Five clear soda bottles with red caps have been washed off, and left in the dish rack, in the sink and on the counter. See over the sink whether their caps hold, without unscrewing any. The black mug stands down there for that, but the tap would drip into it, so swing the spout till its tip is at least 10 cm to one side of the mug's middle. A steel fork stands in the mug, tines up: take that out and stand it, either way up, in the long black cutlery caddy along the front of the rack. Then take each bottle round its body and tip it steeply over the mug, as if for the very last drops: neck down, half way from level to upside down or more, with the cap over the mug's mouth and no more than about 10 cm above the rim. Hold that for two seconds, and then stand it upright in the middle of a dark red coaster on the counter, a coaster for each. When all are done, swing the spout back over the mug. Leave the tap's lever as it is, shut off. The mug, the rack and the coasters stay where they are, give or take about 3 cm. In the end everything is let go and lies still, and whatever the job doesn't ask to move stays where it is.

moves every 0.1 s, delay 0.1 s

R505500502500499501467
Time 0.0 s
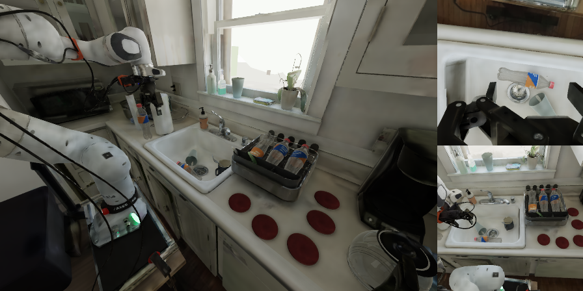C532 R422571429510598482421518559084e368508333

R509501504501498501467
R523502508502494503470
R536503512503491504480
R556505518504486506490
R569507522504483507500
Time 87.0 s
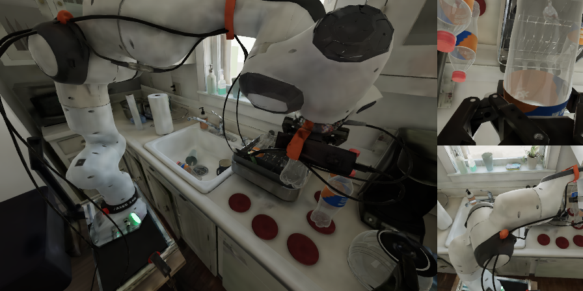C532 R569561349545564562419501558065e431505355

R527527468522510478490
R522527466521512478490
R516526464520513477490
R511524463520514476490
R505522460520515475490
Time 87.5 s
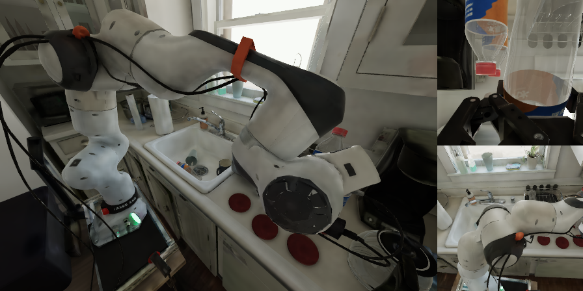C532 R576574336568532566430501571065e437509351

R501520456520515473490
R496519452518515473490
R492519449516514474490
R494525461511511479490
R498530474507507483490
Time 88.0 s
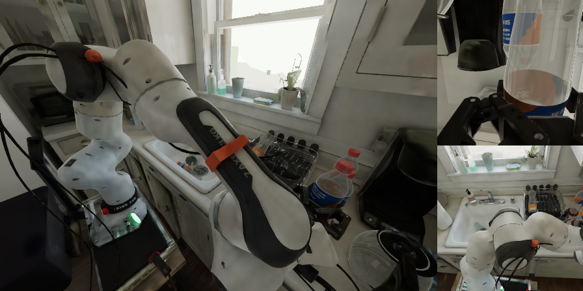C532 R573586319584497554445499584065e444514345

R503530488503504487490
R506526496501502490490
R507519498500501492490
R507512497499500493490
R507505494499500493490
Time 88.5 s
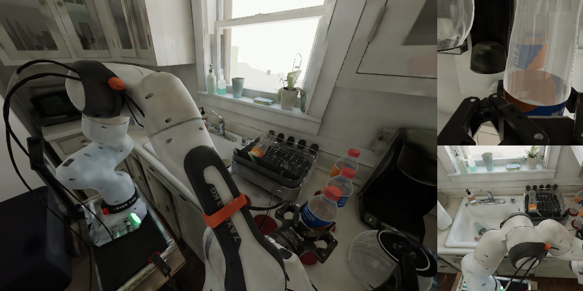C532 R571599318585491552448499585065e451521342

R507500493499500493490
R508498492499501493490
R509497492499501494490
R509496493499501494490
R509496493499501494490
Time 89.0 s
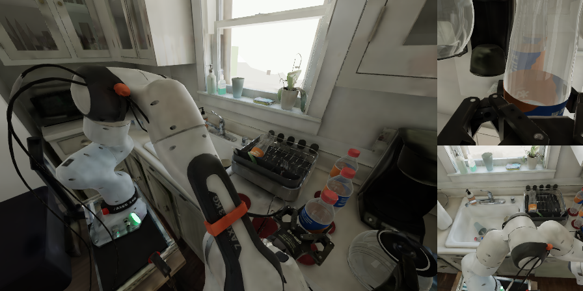C532 R571601318585490552448499586065e453523341

R509496493499501494490
R509496493499500494490
R509496493499500494490
R507496494499500495490
R505497496500500497490
R502497498
R501497500
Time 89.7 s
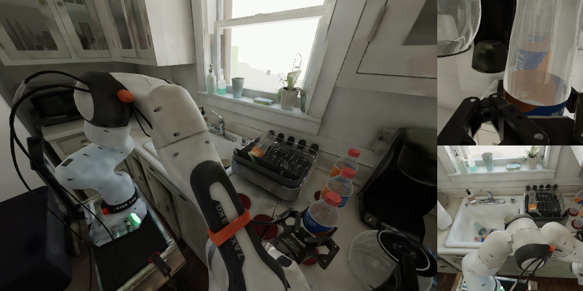C532 R573601316585486551449502586065e454525340

R500497501
R499498502
R498499501
R498499501
R498499501
R498499501
R498499501
R498499501
R498499501
R498499501
R498499501
R498499501
R498499501
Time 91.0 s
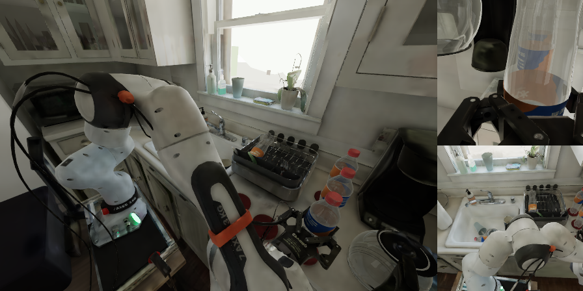C532 R574601316585486551448503586065e454525339

hold
hold
hold
hold
hold
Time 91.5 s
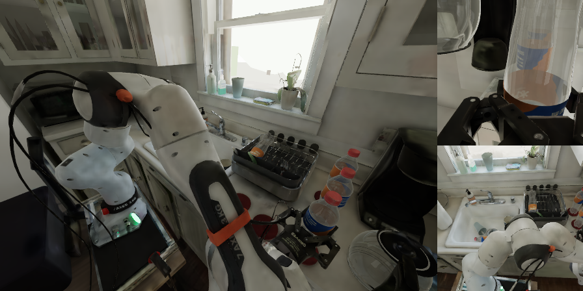C532 R573600316585486551448502586065e454524340

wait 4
R501504499
R501506499
R501506499499500500519
R501506499499500500519
R501505499499500500519
R501505499499500500513
R501505499
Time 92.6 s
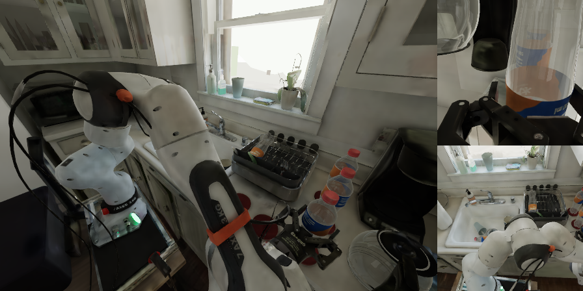C532 R573600316585486551448502586084e454524340

R501505499
R501505499
R501505499
R502504500
R502502500
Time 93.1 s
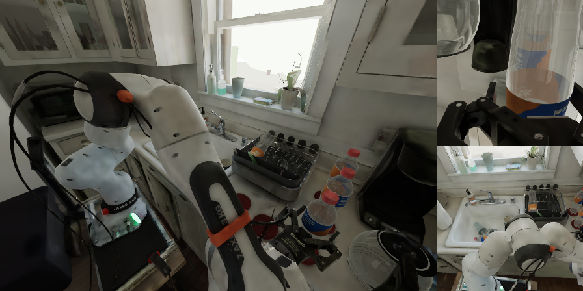C532 R573601316585486551448502586084e454525340

R502500500
R502499500
R499500498
R495501496
R487504491501500501500
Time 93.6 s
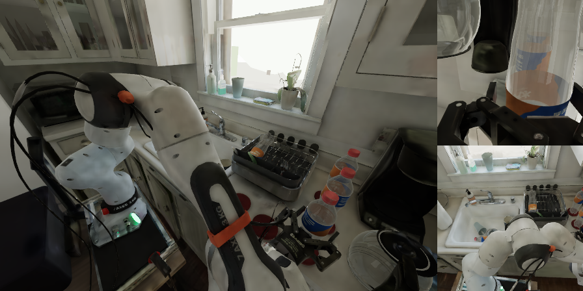C532 R573602316585487551449503586084e454525339

R478505487
R463506479502499502500
R450505473503499502500
R434506478500496505500
R422506487497492508500
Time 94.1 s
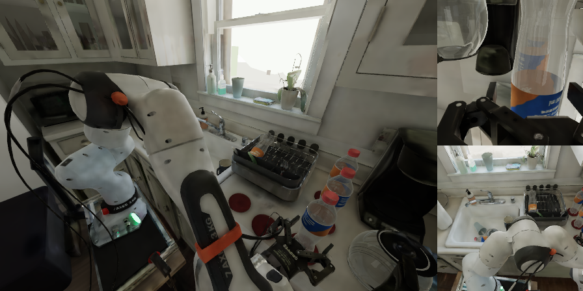C532 R563607308585491552448502585084e452524337

R421505512493487511500
R424502533490484513500
R431501553489482514500
R436503565487481515500
R440506573486480516500
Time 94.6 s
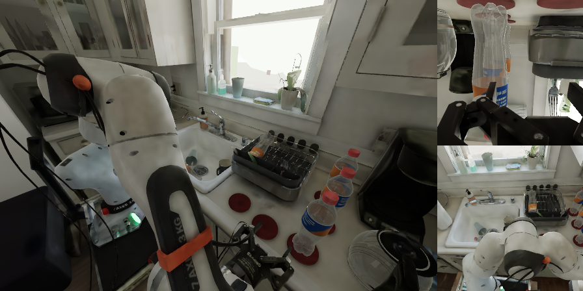C532 R537613315571514569431501572084e444516338

R442508576486480515500
R443507577487480514500
R443507577488480514500
R442506577489480514500
R443505578489479513500
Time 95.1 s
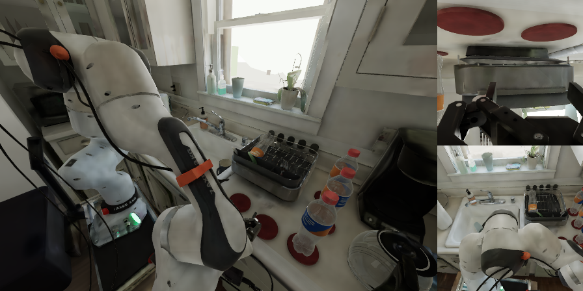C532 R518620343543539581412497548084e431507347

R444504579488479512500
R444503579488479511500
R444502579487479510500
R444501578487478509500
R444501576485478508500
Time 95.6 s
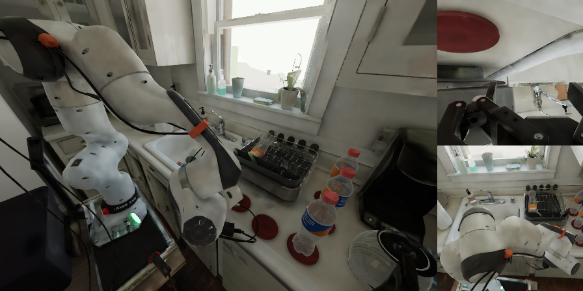C532 R499624373509555583402489518084e418501353

R444501575484478507500
R445502573483478505500
R446502572483478504500
R448504571482478502500
R451505570480478501500
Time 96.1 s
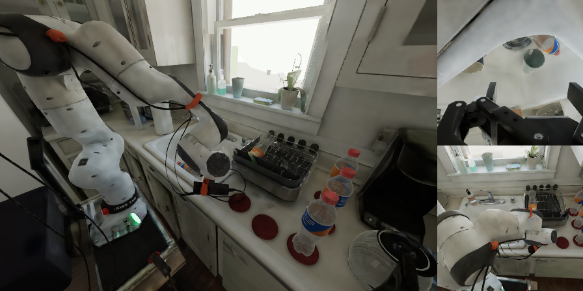C532 R481627403479569569402482488084e409499358

R455508569479478498500
R458511569479478497500
R462515568479478495500
R467519568479478494500
R472527567480478492500
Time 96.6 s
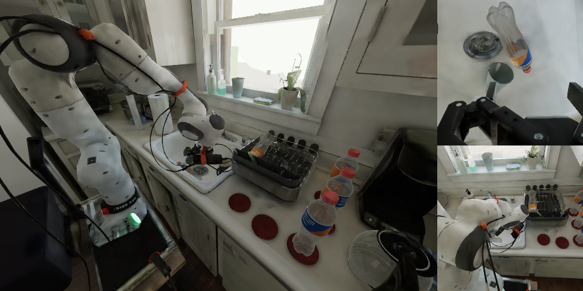C532 R463631431463584540410479461084e407499366

R475536567481478492500
R475547563482478491500
R475555559482479491500
R476562547484482492500
R477565538486486493500
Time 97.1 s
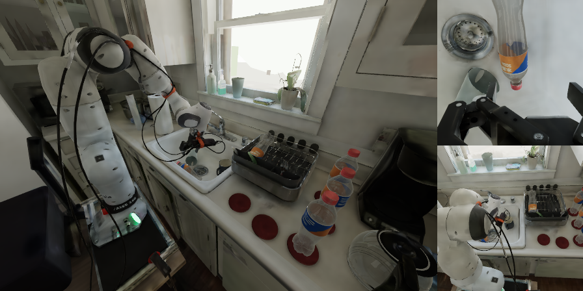C532 R451646452467594507424478439084e416503381

R483561523489491494500
R489555512491495495500
R495541505494499497500
R500529502496501497500
R504515502498502498500
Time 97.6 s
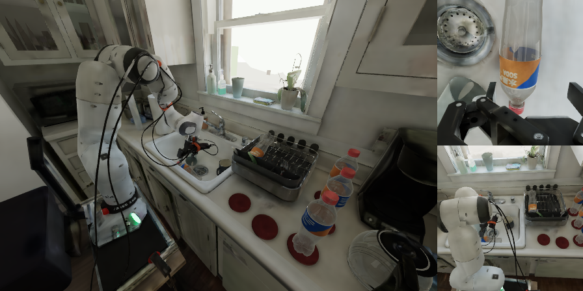C532 R444665457471595493431474433084e425511396

R505506503499503498500
R505500503499503498500
R505499503499503498500
R504499502499503498500
R503499501499503498500
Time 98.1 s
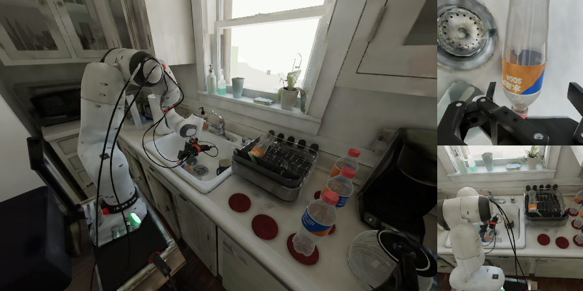C532 R444667457471595492431474433084e427513398

R502499501499503498500
hold
hold
hold
hold
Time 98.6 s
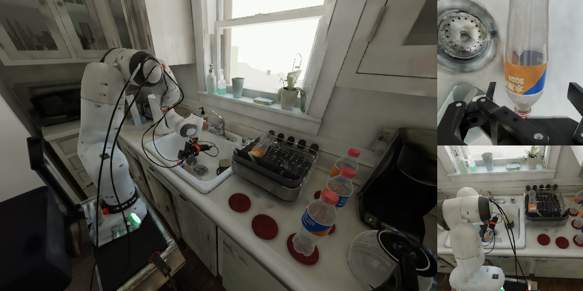C532 R445667458473596492428474435084e427513398

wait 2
R499504499
R498509498
R494521497500499499500
R490533496
R487541494
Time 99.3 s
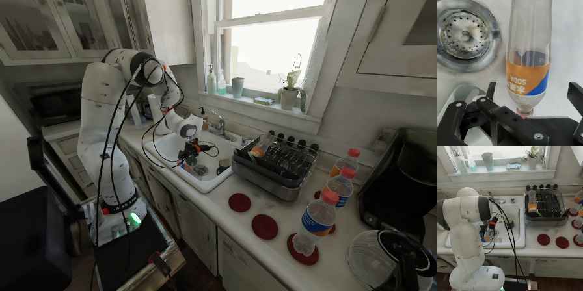C532 R444670458474596493428476435084e428515400

R487543494
R489538494
R492532495
R494523496
R496517498
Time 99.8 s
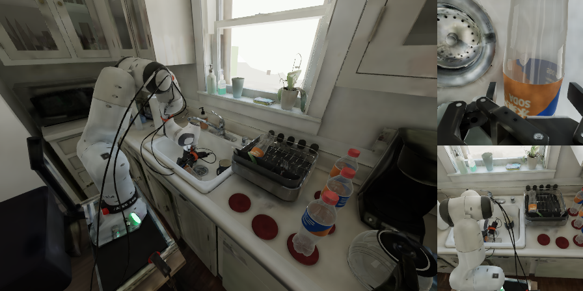C532 R441682456474596492429475435084e432520405

R498511499
R499506500
R500504501500499500460
R500503501500499500460
R500503501500500500460
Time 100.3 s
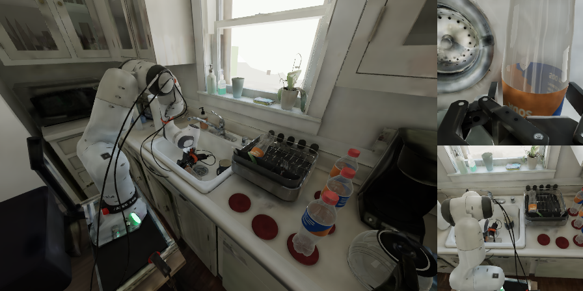C532 R440685456474596492429475434076e433522407

R500503500500500501460
R500503500500500501460
R499503500500500501460
R499503500500500501460
R499503500
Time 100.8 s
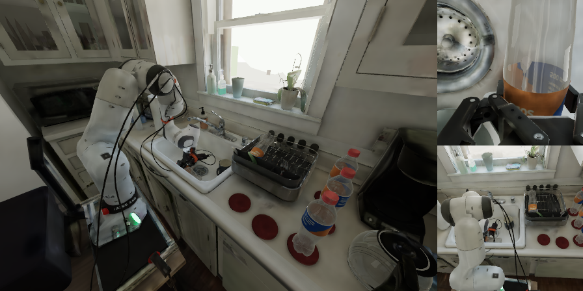C532 R440684456474596492429476434065e432522406

R499503500
R499503500
R499503500
R500498500
R500494500
R499482500
R499471499
R501452499497501501490
R502437497494502502490
R519429494489507500490
R536427491484511498490
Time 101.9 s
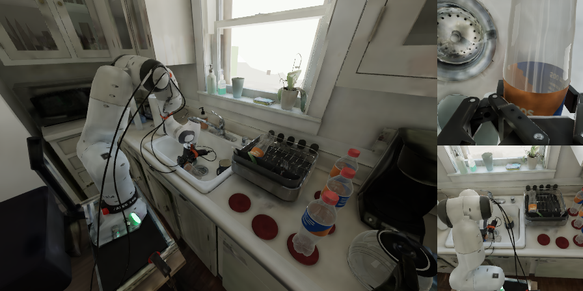C532 R442673458474596490427473437065e429517402

R551433485480516495490
R558441482477519494490
R560451480476522491490
R561458479475523490490
R561465479474523488490
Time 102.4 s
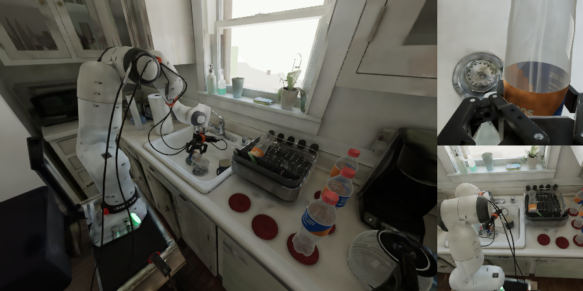C532 R465651451479593471412469464065e426512397

R562469480473523487490
R563475480473523485490
R564478480473523484490
R561481480473522483490
R559482481474521483490
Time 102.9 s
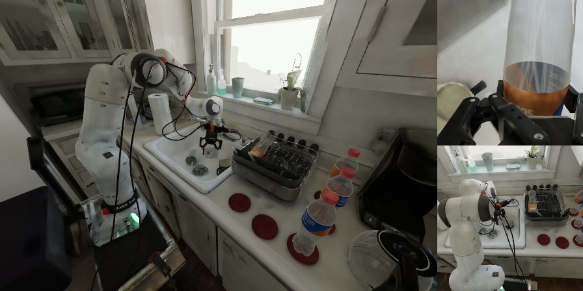C532 R489639441486584448401484499065e431518402

R549485484477518485490
R541488487480515488490
R528492492485511492490
R518494495489508494490
R508496497492505498490
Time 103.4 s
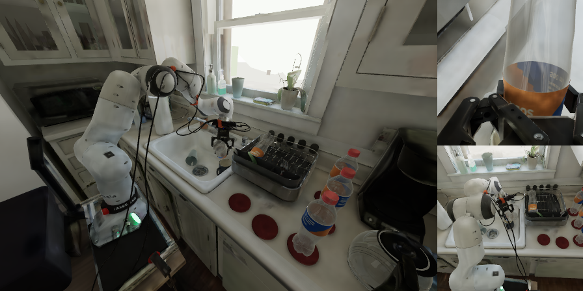C532 R505635436490574433402503518065e437527409

R501497498495503500490
R497497499496502501490
R495498498497501502490
R495498497497501502490
R494498497497501503490
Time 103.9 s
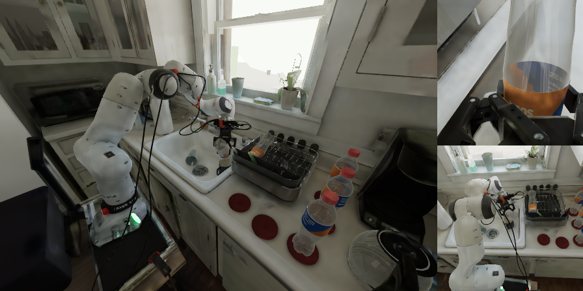C532 R507634436490572432402506520065e438529411

R496499498498501502490
R497500499
hold
hold
hold
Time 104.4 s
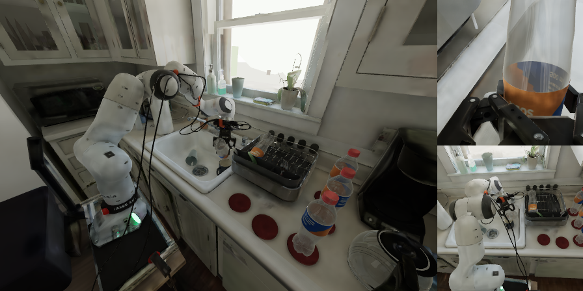C532 R506634435488570430402505521065e438530411

hold
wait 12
R500495500502500501490
R499490500503501501490
R497476499507503502490
R495463498511505503490
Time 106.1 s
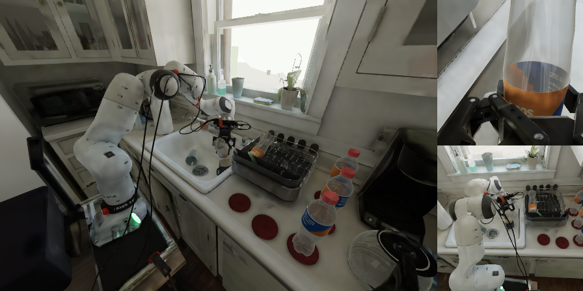C532 R505633436487572432402503522065e437528409

R493445494518507504490
R491432490523508504490
R490424483529509505490
R489421477533509505490
R493427471536508505490
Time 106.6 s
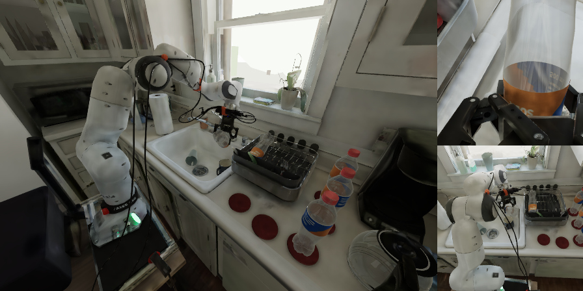C532 R505609435476586456406490531065e433516395

R497434466539508504490
R503447461540507502490
R508456457541507500490
R512468453540507498490
R515476450540508497490
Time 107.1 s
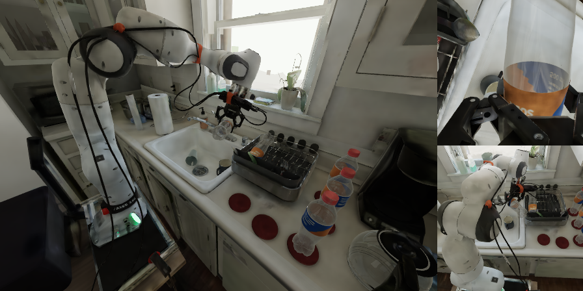C532 R508585422469595505410469530065e422503373

R517485447539509495490
R519491446538510493490
R519497443537511491490
R519501443536512489490
R519505441534514487490
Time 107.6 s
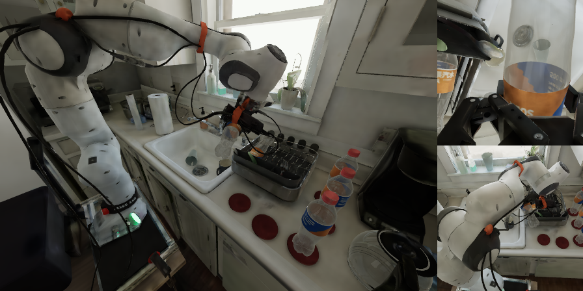C532 R515578400477582553411460523065e414500360

R519507440533515485490
R518509439531517483490
R518509438530519482490
R519510438527521481490
R520510438526523480490
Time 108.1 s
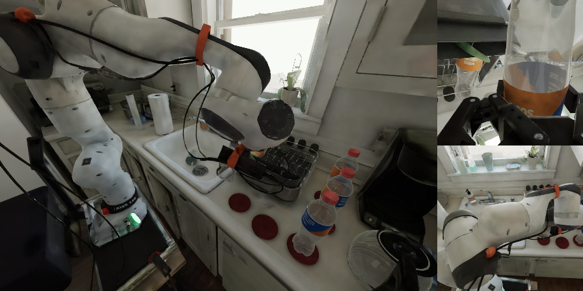C532 R522579377505554584409467526065e413500353

R522511439523524479490
R523511439521524479490
R526509441519524478490
R529507442517524478490
R533506443514525477490
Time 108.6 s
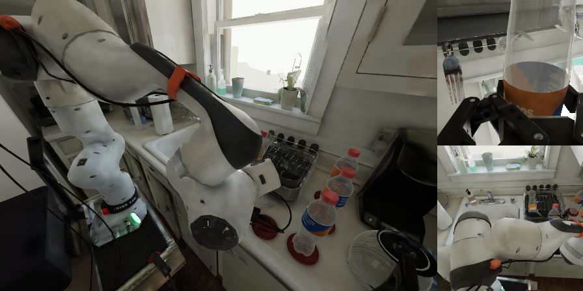C532 R531579355543521588414482547065e417501350

R535506444512525477490
R536510450510523478490
R536514454508521479490
R526529468505516484490
R517542479503512488490
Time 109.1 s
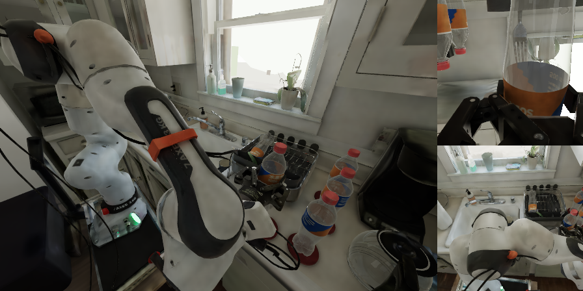C532 R543579337569492572428496569065e430505350

R508547490501507493490
R503546494500504496490
R500537496499502498490
R500529495
R500520495
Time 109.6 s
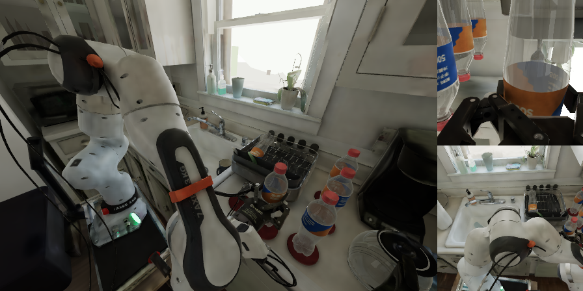C532 R545594336573488567432498573065e443512350

R501515495
R501512495
R501510496
R502508496
R502507496
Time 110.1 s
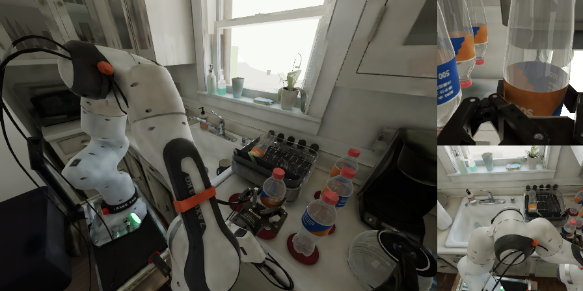C532 R545597336573488567432499573065e445514349

R502506496
R501505496
R501505496
R501505495
R501504496
R501504497
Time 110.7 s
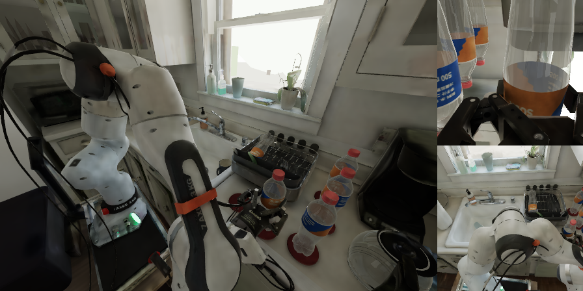C532 R545598335573488567432499574065e446515349

R501502499
hold
hold
hold
hold
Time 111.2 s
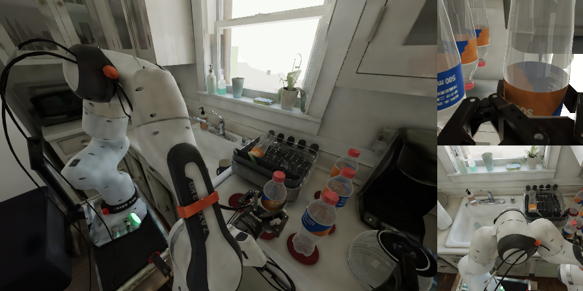C532 R546599335573488567432500573065e447516349

hold
R499501500
R499504500
R499504500501500500519
R499503500501500500519
R499503500500500500519
R499502500500500500512
R499502500
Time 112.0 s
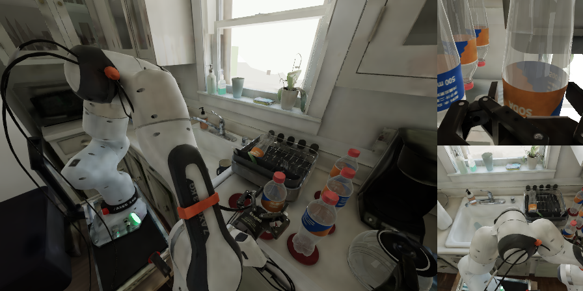C532 R546599335573487567432499573084e448516348

R499502500
R499502500
R499502500
R500502500
hold
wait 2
